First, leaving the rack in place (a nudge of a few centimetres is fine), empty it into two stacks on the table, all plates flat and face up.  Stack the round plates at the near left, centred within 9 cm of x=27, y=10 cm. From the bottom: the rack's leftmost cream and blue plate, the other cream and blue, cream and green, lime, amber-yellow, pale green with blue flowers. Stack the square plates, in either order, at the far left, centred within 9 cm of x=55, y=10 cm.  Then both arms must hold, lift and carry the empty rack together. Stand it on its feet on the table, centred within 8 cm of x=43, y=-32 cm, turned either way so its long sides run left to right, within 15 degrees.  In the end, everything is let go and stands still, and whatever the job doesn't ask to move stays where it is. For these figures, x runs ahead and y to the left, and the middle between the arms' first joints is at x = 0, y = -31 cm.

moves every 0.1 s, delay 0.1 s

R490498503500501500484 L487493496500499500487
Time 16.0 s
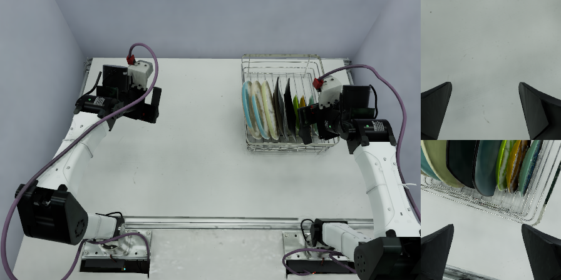C561 R571684363480573565595496532088 L447686381523571567595499468088

R481497507501503500484 L475486492500497500487
R474495510501504499488 L465479488500496500490
R470493514502506500482 L461470486501497500486
R473490518504509500483 L464463485503499499487
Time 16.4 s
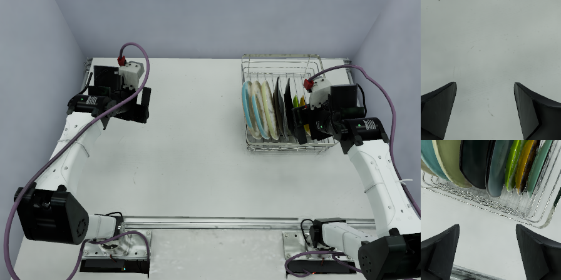C561 R565686363480576563594496534070 L439685379518573565597499474073

R474485522506510500488 L466464484503500499491
R473481524508510501482 L467468482502500499486
R473481525509510501483 L468471482501501499487
R473482524509511502488 L469471482501501499490
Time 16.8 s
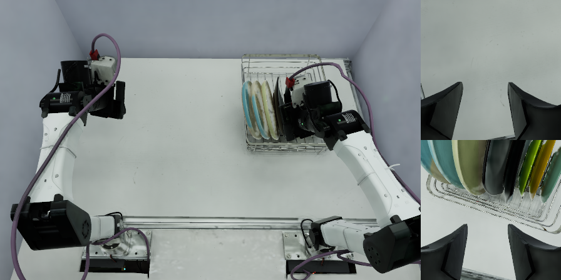C561 R554687366485577562595494530040 L424676375513573568598500481050

R471483525509511502488 L469470482501501499486
R469483525509511502489 L469471482500502499487
R467482526509511502492 L470473483500502499491
R464483527509511502500 L483484488499504499500
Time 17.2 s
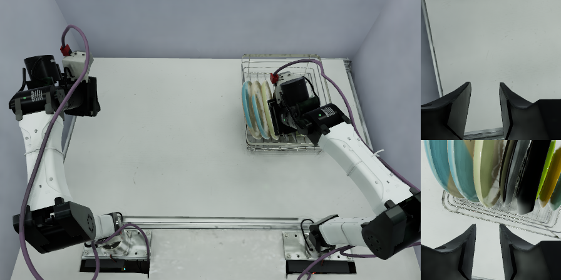C561 R546687369489576564596492526029 L412668372509572569599501486036

R462482527509512502500 L497494492498505498500
R463483527509512502500 L507499496499506498500
R473484522508511502500 L508498499500505498500
R479486520507510502500 L506496501501505498500
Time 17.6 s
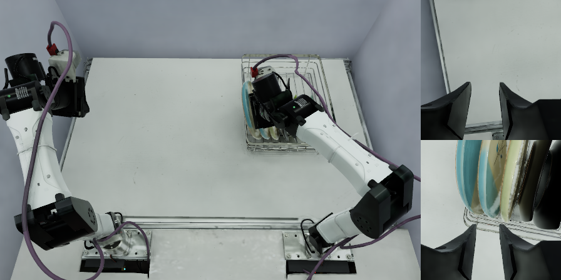C561 R534687375493575566597490521029 L408666369509573567599500487036

R484487519507510502500 L506495501502504498500
R484488518507509502500 L505496501502504498500
R485491515506507501500 L504496501502503499500
R488491513505506501500 L502497501
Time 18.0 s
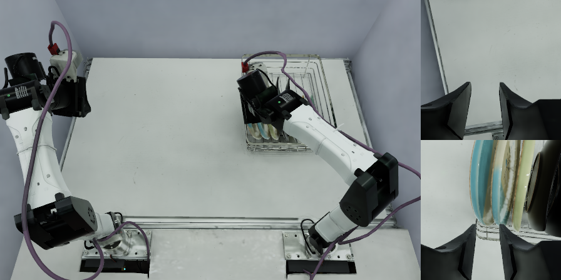C561 R528687378497573568598490515029 L409665369512573567599499483036

R490489514505506501500 L500498500
R490487513505506502500
R491489511505505501500
R491491509504505501500
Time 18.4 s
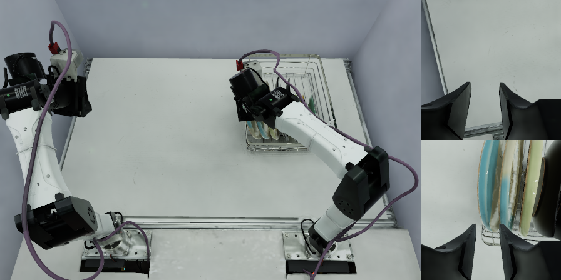C561 R524687381499572569599490511029 L410665369514572568598499482036

R493491509504504500500
R495490508504504501500
R498489507504503501500
R499489505504503501500
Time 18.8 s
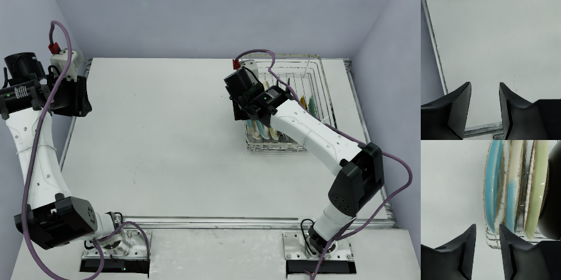C561 R523688382500572569599490510029 L410665369514572568598499482036

R499489505504503501500
R499488505504503501500
R499488505504503501500
R499490504503502500500
R499494503
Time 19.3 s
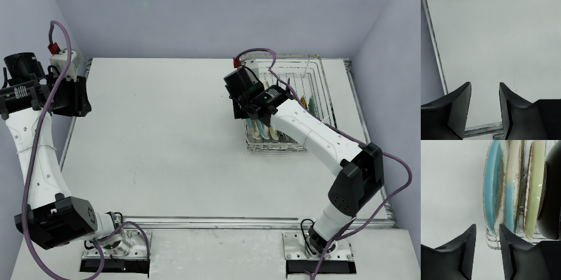C561 R523686383501570571599490508029 L410665369514572568598499482036

hold
R501502500
R501502499
hold
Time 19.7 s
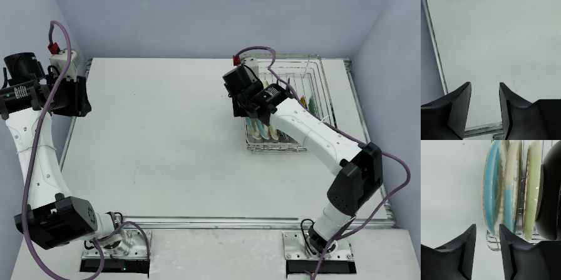C561 R523685384502570572599490507029 L410665369514572568598499482036

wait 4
R498506507
R497512515500500501500
R497511514
R496513518
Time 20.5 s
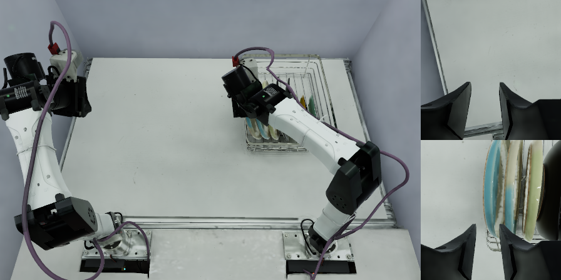C561 R522687384503570571599489507029 L410665369514572568598499482036

R498510519
R499509520502500503500
R499508516
R497508514
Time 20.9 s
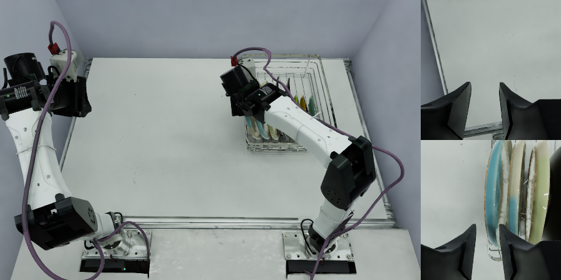C561 R522690388504570571599489506029 L410665369514572568598499482036

R497507512
R498509512
R499510512
R500509512
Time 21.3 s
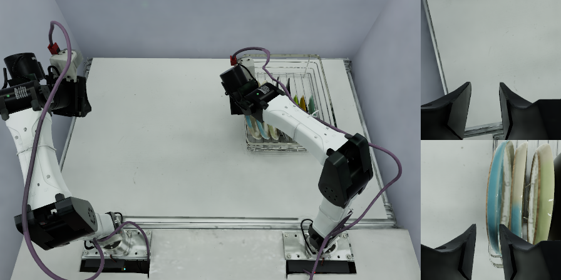C561 R521692390504570571599489505029 L410665369513572568598499482036

R500510512
R500509510
R500508508
R500506505
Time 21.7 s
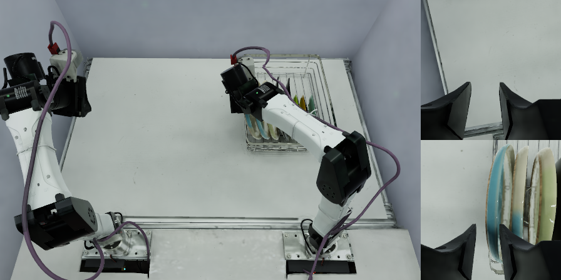C561 R522693392504570572599489505029 L410665369513572568598499482036

R500505504
R500505504
R500505504
R500505503
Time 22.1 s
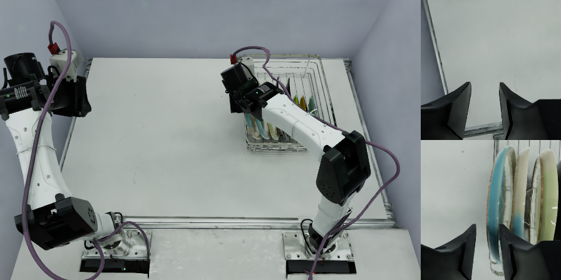C561 R521693393503569572599490506029 L410665369513572568598499482036

R501506502
R500506500
R500505498
R500503499
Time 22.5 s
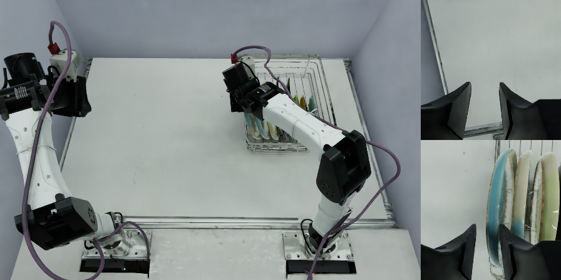C561 R521694394501570572599491507029 L410665369513572568598499482036

hold
hold
hold
R502500499500500499494
R503500499500500500494
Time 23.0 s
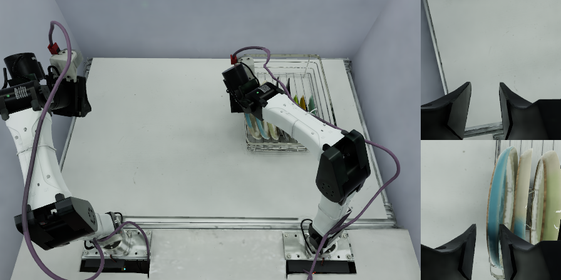C561 R521695394501570572599491507028 L410665369513572568598499482036

R503500499500500500473
R502499499500500500476
R499498499500500502486
R497498499500499502486
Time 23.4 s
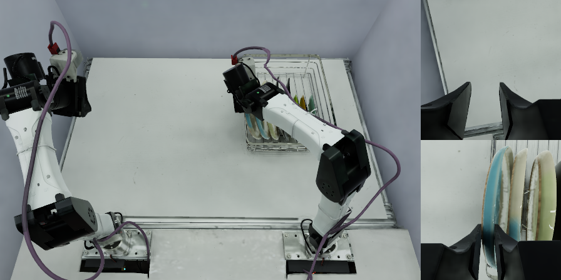C561 R523695394504570572599488507015 L410665369513572568598499482036

R497498499500499502486
R498488500500499503490
R499478502500500504490
R495467501500500503490
R490457500
R480450497502500501490
R476443496505500498490
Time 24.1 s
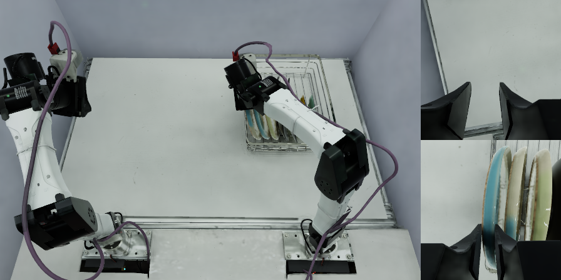C561 R523692393503574567599489508015 L410665369513572568598499482036

R470438491507500496490
R466436488508500495490
R474448490508501497490
R484463494508502500490
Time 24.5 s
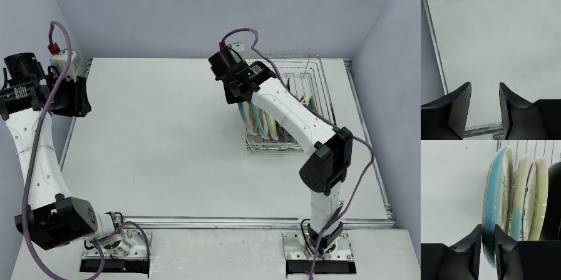C561 R516681392507574567598482510015 L410665369513572568598499482036

R494475496507502502490
R497478500507502503490
R497477502508502503490
R497477503508502503490
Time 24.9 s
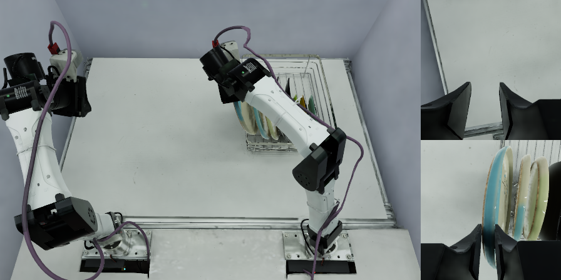C561 R513679390508574567598481510015 L410665369513572568598499482036

R497478503508502503490
R498478503507502503490
R498480504507502503490
R500484504505502502490
R501490503504501501490
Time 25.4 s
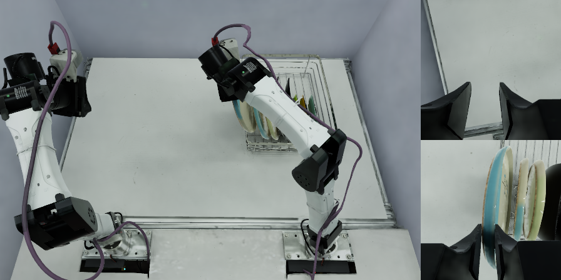C561 R512675390507572569598483508015 L410665369513572568598499482036

R504495502
R507499503
R507499502
R507499502
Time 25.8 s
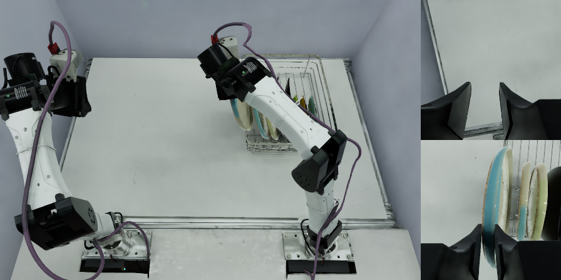C561 R510674390505570571599485508015 L410665369513572568598499482036

R506500500
R505501499
R504501498
R503500498
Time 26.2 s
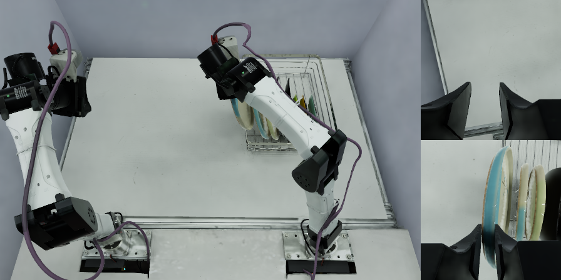C561 R511674390507570571598483507015 L410665369513572568598499482036

R502498499
R502498499
hold
hold
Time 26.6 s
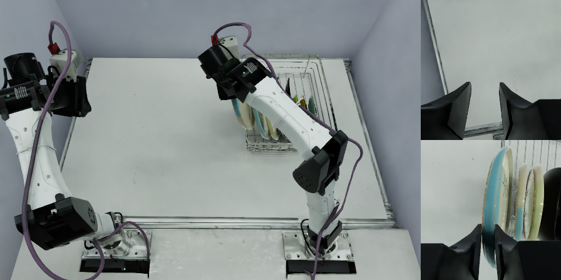C561 R512673390506569572598483508015 L410665369513572568598499482036

hold
R500502500
R500502500
R493495493498492500490
R487487486498485500490
R477484481497477499490
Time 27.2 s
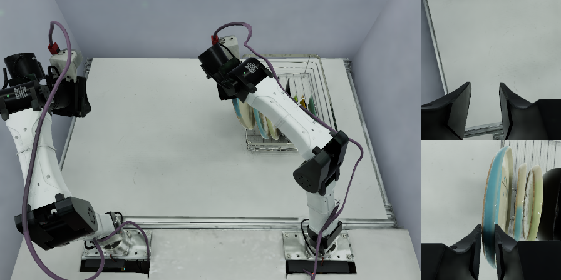C561 R512673390506569572598482509015 L410665369513572568598499482036

R469482477497473499490
R459487474497469498490
R452491474498468497490
R450497476499468497490
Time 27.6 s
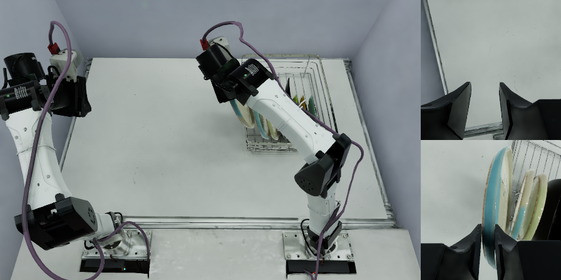C561 R507670385496571571593477529015 L410665369513572568598499482036

R450500480501468496490
R449504484503469497490
R448509486504469496490
R447515486505469496490
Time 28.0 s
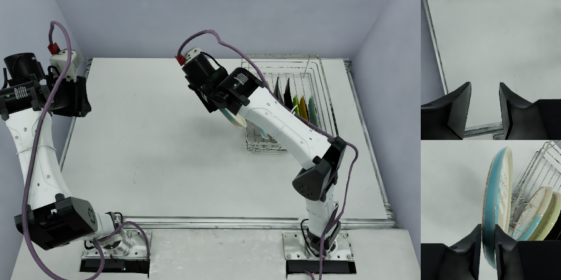C561 R496671378483571568580470552015 L410665369513572568598499482036

R447516485505469496490
R446516486507469498490
R447513487508469499490
R447512487510469501490
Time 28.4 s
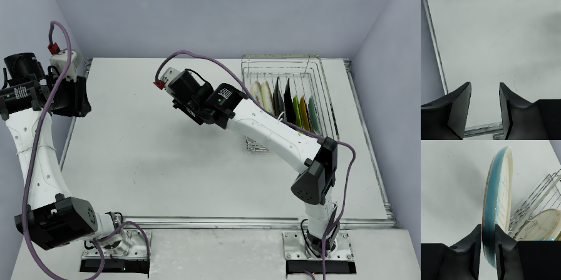C561 R486679373473572564561461569015 L410665369513572568598499482036

R447509487511469502490
R447507487512469504490
R446504487513468506490
R445502486513468508490
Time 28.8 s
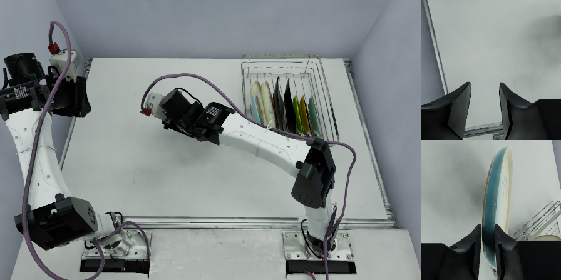C561 R477690369464571560538453579015 L410665369513572568598499482036

R445500486513468509490
R444498485514467510490
R443497485514467511490
R442497484515466512490
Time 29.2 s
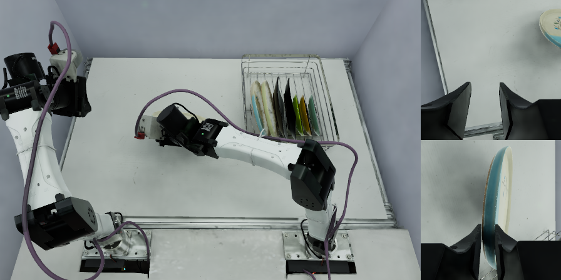C561 R469698365451568555516446582015 L410665369513572568598499482036

R441497483514466513490
R439498483514466514490
R438500482514465514490
R436505481514465514490
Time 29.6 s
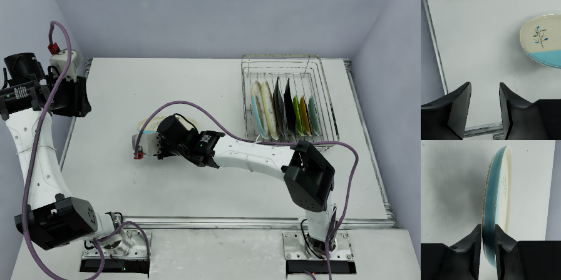C561 R461703362436562546495437578015 L410665369513572568598499482036

R436512480514464513490
R436518479513464512490
R438520477513463511490
R440517476513463512490
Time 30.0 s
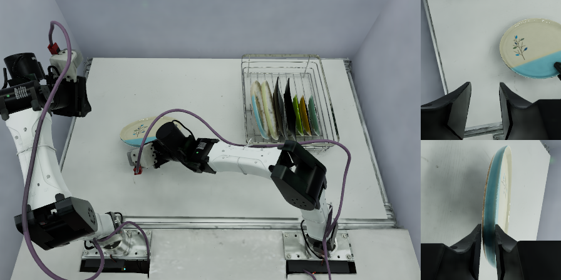C561 R452709360426557536480431569015 L410665369513572568598499482036

R441512476513463513490
R442508476513462515490
R444503477513463516490
R450493481510469516490
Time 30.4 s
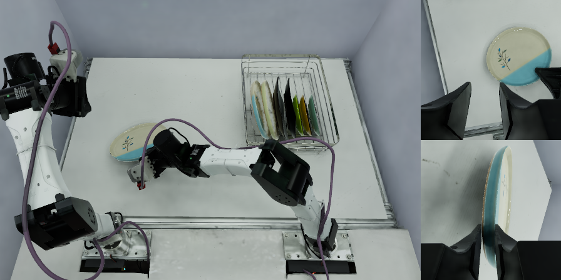C561 R444720357420556522464426556015 L410665369513572568598499482036

R454494480508469515490
R459495480507471514490
R462496481506472514490
R467495483505475513490
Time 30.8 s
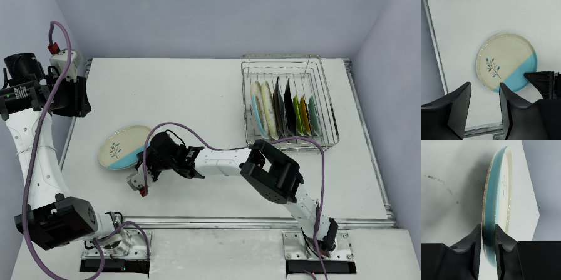C561 R437723354415552510457421543015 L410665369513572568598499482036

R471496484504476512490
R474497485503477512490
R475498485502477512490
R476499485502477511490
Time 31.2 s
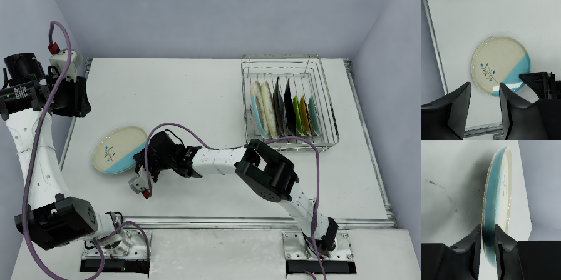C561 R434726354413550503453418533015 L410665369513572568598499482036

R477500484502477511490
R479500483501479510490
R481498482499481510490
R482496482498483509490
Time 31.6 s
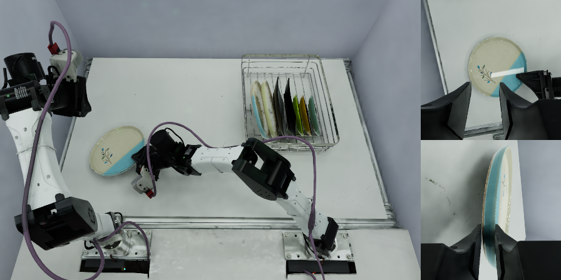C561 R433727355413549498452416526015 L410665369513572568598499482036

R482496482497485509490
R483496482497485509490
R483495482496486509490
R485495482496487509490
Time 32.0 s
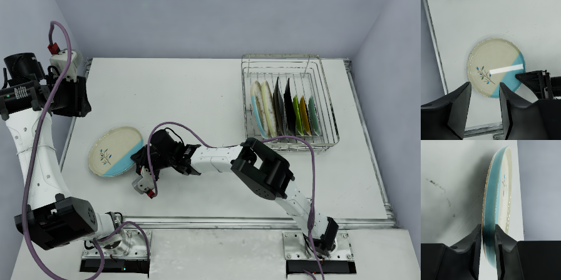C561 R432727355412548496453415524015 L410665369513572568598499482036

R489493483496488507490
R492492485497490506490
R494491487497492505490
R496491490498494504490
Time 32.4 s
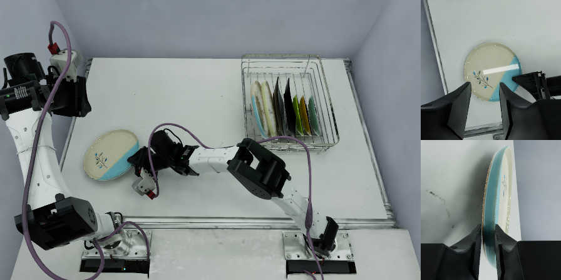C561 R429728353411545490454414523015 L410665369513572568598499482036

R497491493498495503490
R497491496499497503490
R498492499
R498493502
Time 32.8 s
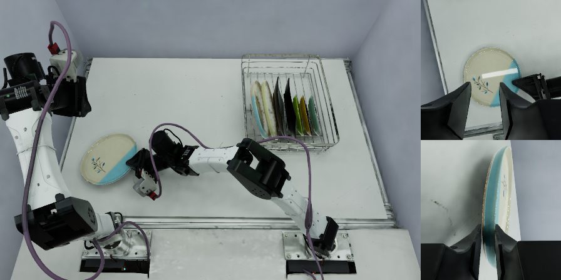C561 R429728350411543484454414523015 L410665369513572568598499482036

R498493503
R499494503
R499494503
R499495503
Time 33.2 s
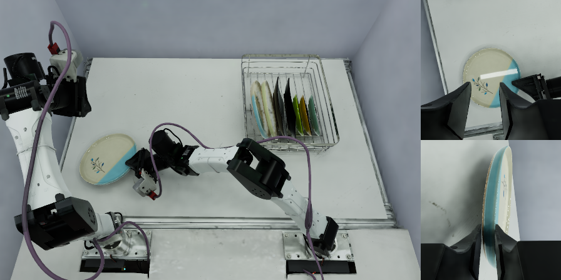C561 R428727350411542484455414523015 L410665369513572568598499482036

R500496502
R500497502
R501498502
R501498502
R501498502
R501498502
R500498501
R500498501
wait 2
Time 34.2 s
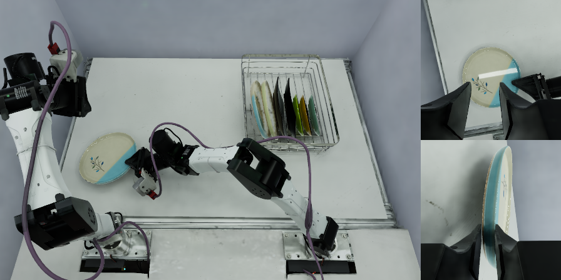C561 R428727350410541484456413523015 L410665369513572568598499482036

hold
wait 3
R500504499500499502490
R500509499500499503490
R500512499500499505490
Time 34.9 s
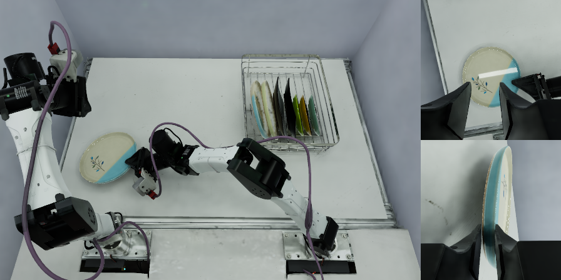C561 R428726351410541485457413523015 L410665369513572568598499482036

R501515499499499503490
R503523497
R506532495497498498490
R507539494496498496490
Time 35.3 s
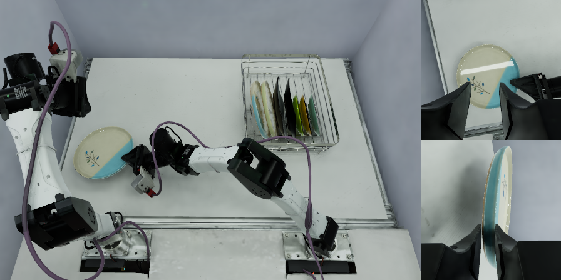C561 R426722352407535486463409520015 L410665369513572568598499482036

R508544493496498495490
R508547493496498495490
R509544492495498494490
R509541492496498495490
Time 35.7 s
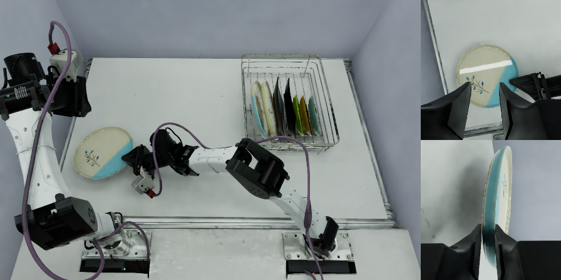C561 R426724352407534487464409520015 L410665369513572568598499482036

R509536493496498495490
R508534493496498495490
R508534493496498495490
R508534493496498495490
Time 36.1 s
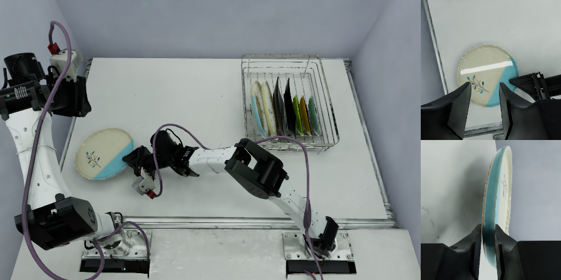C561 R426725352407534487464409520015 L410665369513572568598499482036

R508532493496498495490
R507526494496498496490
R504514496498499497490
R502505497
